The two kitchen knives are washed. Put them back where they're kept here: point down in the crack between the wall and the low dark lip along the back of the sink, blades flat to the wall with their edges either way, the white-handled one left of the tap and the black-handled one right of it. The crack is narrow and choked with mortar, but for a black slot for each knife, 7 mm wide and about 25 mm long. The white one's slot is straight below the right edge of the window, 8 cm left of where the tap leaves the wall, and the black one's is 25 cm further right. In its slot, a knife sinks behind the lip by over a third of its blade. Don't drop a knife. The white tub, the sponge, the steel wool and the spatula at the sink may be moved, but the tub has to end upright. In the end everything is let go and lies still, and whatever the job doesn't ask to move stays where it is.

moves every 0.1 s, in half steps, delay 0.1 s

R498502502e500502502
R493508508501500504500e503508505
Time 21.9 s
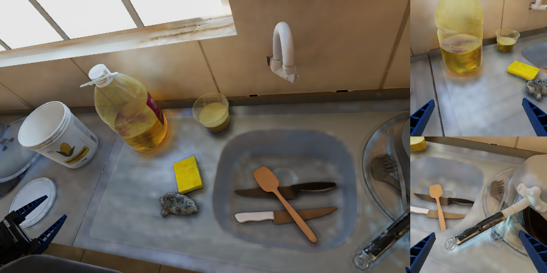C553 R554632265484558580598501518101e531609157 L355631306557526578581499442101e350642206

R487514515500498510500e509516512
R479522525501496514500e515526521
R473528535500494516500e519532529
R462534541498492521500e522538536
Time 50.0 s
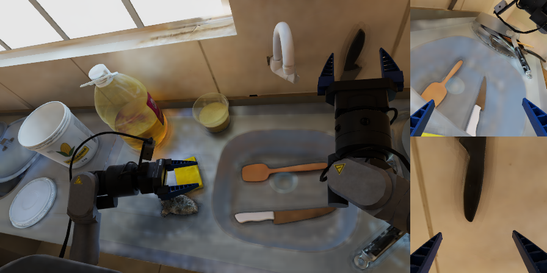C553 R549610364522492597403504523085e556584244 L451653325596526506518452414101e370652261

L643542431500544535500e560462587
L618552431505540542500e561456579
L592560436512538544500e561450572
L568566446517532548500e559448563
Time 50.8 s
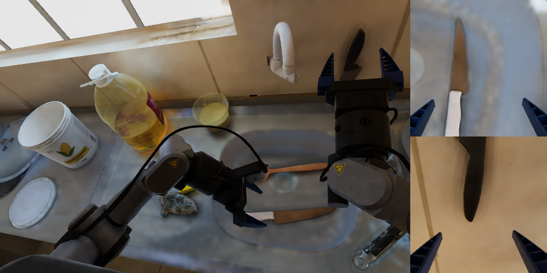C553 R549610364522492597403504523085e556584244 L485678306557579476502470405101e392634288

L483548526531510538500e539450528
L481536535530508534500e536454523
L477526542527506531500e533458517
L479516542524506525500e527464512
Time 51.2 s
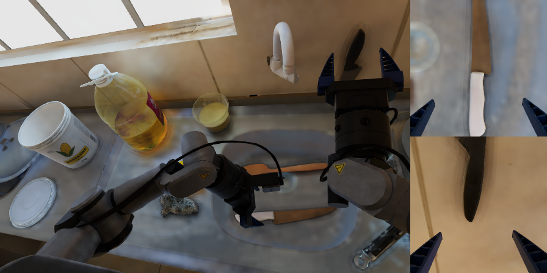C553 R549610364522492597403504523085e556584244 L482687311533594492502490400101e400624293

L482510537521504520500e521472510
L486506528516502515500e514480507
L491502516510500508500e509488504
L497500507e502496502
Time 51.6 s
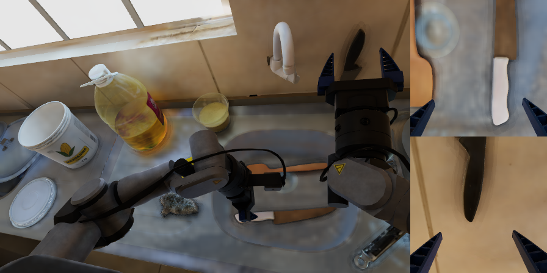C553 R549610364522492597403504523085e556584244 L478689318521598503500503400101e404619295

hold
hold
hold
hold
L501508494500500500460
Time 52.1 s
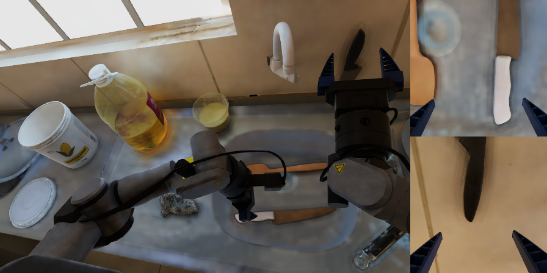C553 R549610364522492597403504523085e556584244 L478689318520598504500504400101e404619295

L499518486500502500460
L497524478500502500461
L499526476498500500480e492488508
L498522480498500500492e494478511
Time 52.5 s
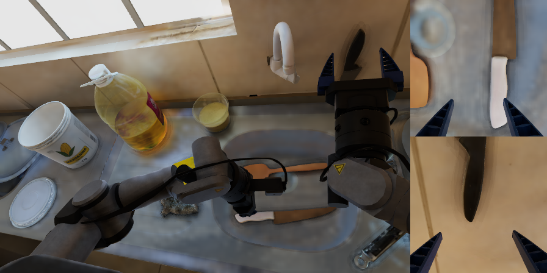C553 R549610364522492597403504523085e556584244 L478692315520598504500504400053e403620295

L493518487
L496520482
L499524478
L499524476e499492504
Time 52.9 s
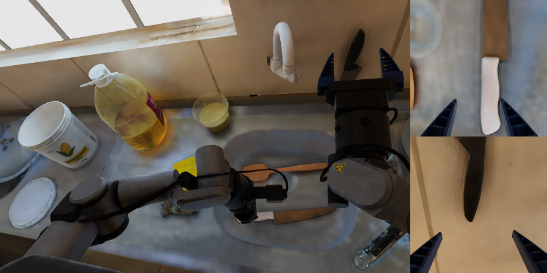C553 R549610364522492597403504523085e556584244 L478695313520598505499505400049e402619296

L501522475e499486506
L499522494502502502495
L502526500500500500495
L506530499
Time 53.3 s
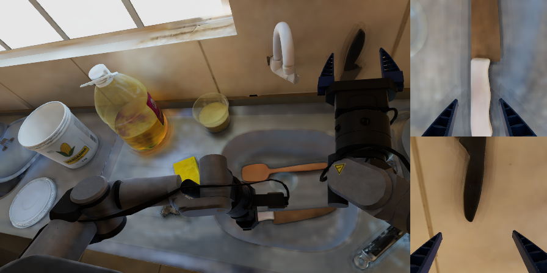C553 R549610364522492597403504523085e556584244 L478700309520598505499505400046e402618296

L505532497
L505528497
L503516495500502500460
L501508496500502500460e504494501
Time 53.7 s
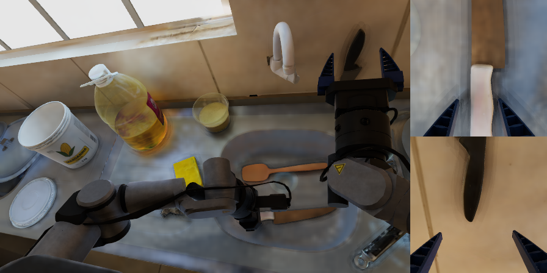C553 R549610364522492597403504523085e556584244 L479705310520598505500505400038e404620295

L499504496500500500470e505492503
L496504499498500502474
L496456501498500502474
L497408503500500502474
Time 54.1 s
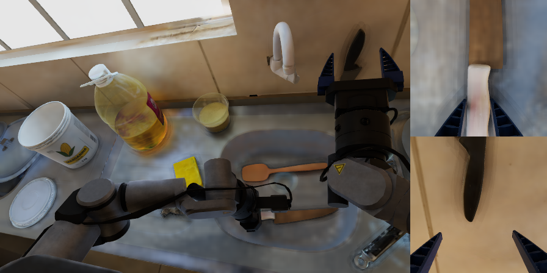C553 R549610364522492597403504523085e556584244 L479705309520598504499504400027e404618296

L508378508
L506380509
L501398533510506500490
L499414560522512499490e494420518
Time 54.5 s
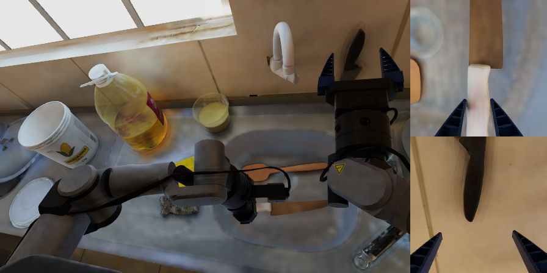C553 R549610364522492597403504523085e556584244 L479683311519598505498506400027e403607300

L495424569527514500490e493418514
L493422571529514502490
L495424569527512502490
L493424569527514502490
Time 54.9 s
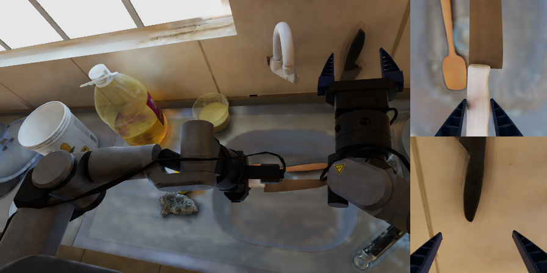C553 R549610364522492597403504523085e556584244 L478669322520596519490521403027e401595302

L495422569527514502490e490440500
L495422569527512500490e489438498
L495422569527514500490
L493424569527514502490
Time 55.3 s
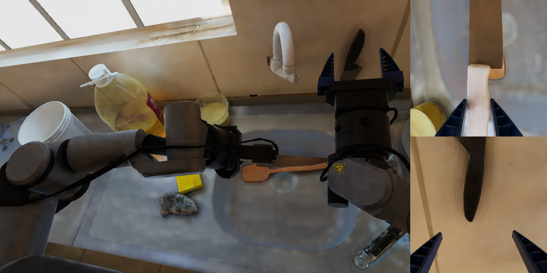C553 R549610364522492597403504523085e556584244 L477653338522591536479541411027e399583302

L497456540516506500490
L499484513
hold
hold
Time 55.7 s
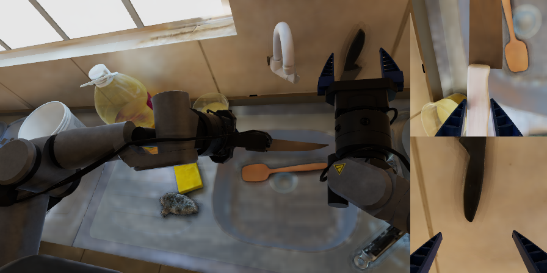C553 R549610364522492597403504523085e556584244 L476645344523587544475549416027e397579302

hold
L500498508502502502490e502500500
L497494525514508507490e504498499
L495486550528518514490e508496498
L496478566538526522490e512494497
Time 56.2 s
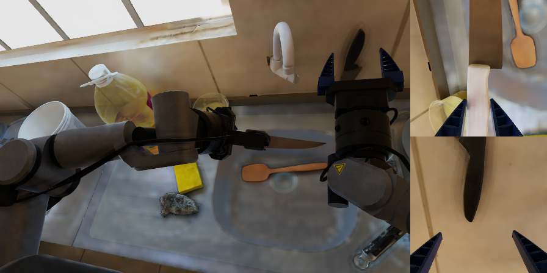C553 R549610364522492597403504523085e556584244 L475644348522584549470554421027e398579302

L498466582548532530490e516492497
L502450590555536537490e518490496
L503436589561538544490e517488494
L508424584565540551490e517488494
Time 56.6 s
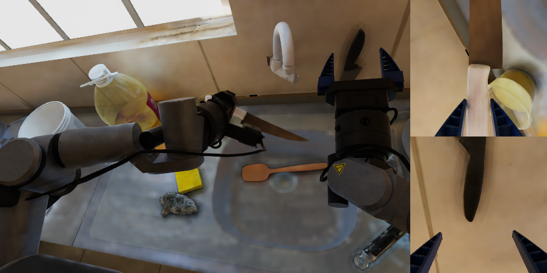C553 R549610364522492597403504523085e556584244 L475636366519567572440566455027e400577301

L517416576566540555490e517488494
L524410562566538557490e515488495
L529410547564536557490e515488495
L534418531558532557490e513488493
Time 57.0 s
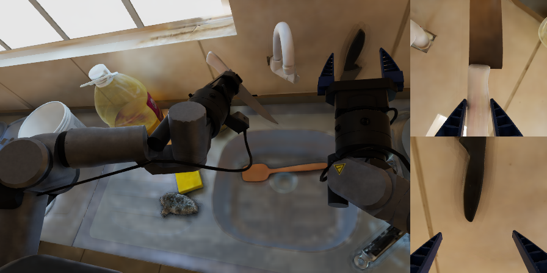C553 R549610364522492597403504523085e556584244 L478618380522535591411544505027e403575300

L533428519553526552490e513490495
L531440510544520541490e511492495
L525456503532514532490e507494496
L516474500519508520490e505496497
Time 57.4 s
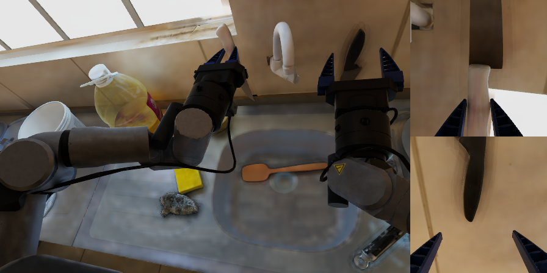C553 R549610364522492597403504523085e556584244 L484604384531511595405506530027e405573299

L508490498508504507490e504498499
L504498499
hold
hold
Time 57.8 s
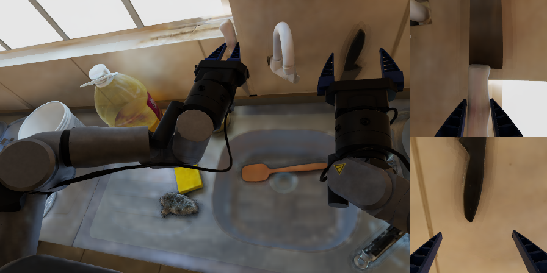C553 R549610364522492597403504523085e556584244 L485602384533508594406499533027e406573299

hold
L504504509
L507508521
L506516525498500500490
L504518526
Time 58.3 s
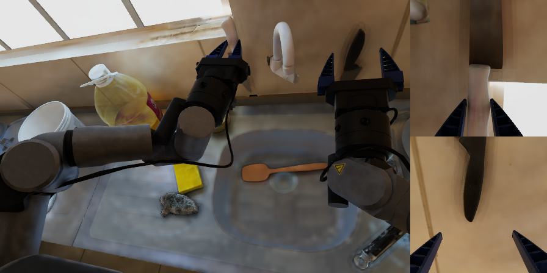C553 R549610364522492597403504523085e556584244 L486603387533507594406499533027e407574299

L506518525497498503490
L504518526
L503524516e505530503
L502532508e501532506
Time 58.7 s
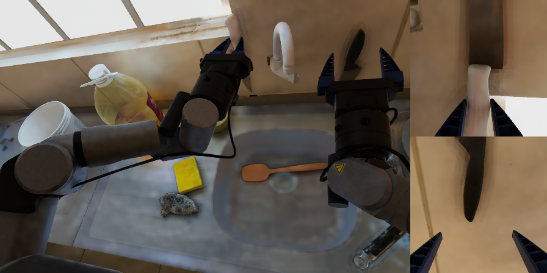C553 R549610364522492597403504523085e556584244 L488605392533509594406499533027e410578299

L502538502
L502534502496500499490
L500528502
L500528502
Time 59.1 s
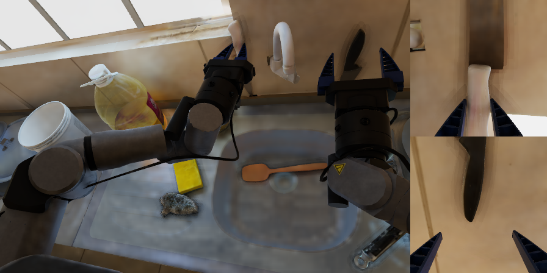C553 R549610364522492597403504523085e556584244 L488610392533510594406499533027e410582299

L504532499
L504536499
L502534502497500503490
L500530502
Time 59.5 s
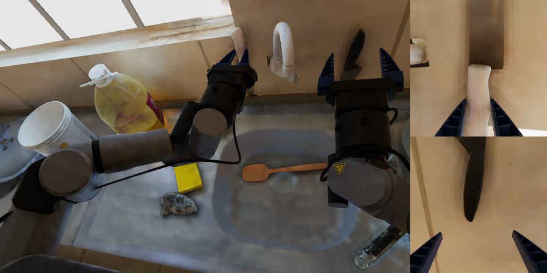C553 R549610364522492597403504523085e556584244 L489616393533510594406499533027e412586299

L500526502
L502526500
L502524500
L500522500
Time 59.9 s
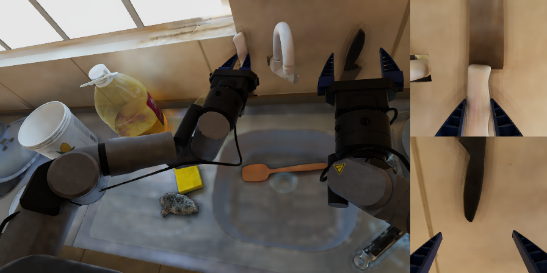C553 R549610364522492597403504523085e556584244 L490620393532511594406499533027e413588299

L500522500496500501490
L500520500
L500518502
L502518500
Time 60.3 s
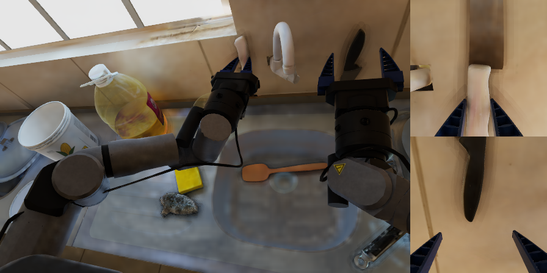C553 R549610364522492597403504523085e556584244 L490623393532513594406499533027e414590298

L500516500
L500514500
L500514500
L500514500
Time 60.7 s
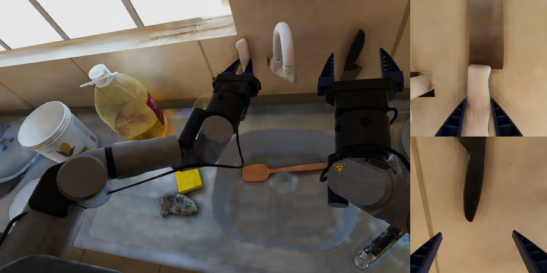C553 R549610364522492597403504523085e556584244 L490625393532513594406499533027e415591298

L498514500
L498514500
L498514500
L498514500496500501490
